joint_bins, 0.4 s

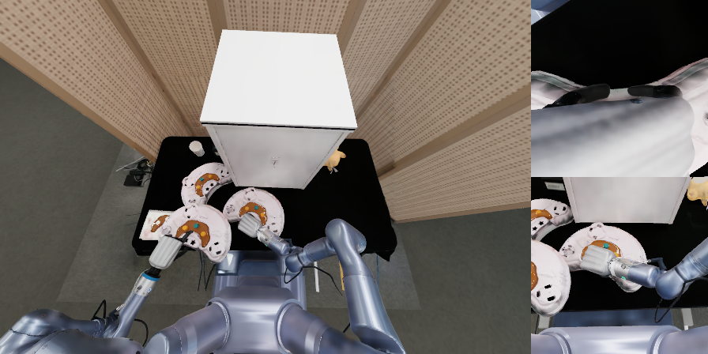R joints 69 -107 -1 -92 -48 53 -67, 290 43 59, 2 -1 -100, 44 90 0, 21, tips 6 101 107, -7 123 137, -14 88 86, -30 82 72, -47 87 66. L joints -5 -76 24 -88 102 99 21, 217 301 153, 25 -33 -91, 91 -24 34, 67, tips -14 97 127, -8 151 141, 8 84 88, 24 83 75, 41 91 65. Camera 222 -24 901, 37 -1 -93, 0 -100 2

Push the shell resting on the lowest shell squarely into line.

128 129 128 128 128 127 129 52 128 128 128 128 128 128 128 128 128 128 128 128 128 128 128 128 128 128 128 128 128 128 62 128 128 128 128 128 128 128 128 128 128 128 128 128 128 128
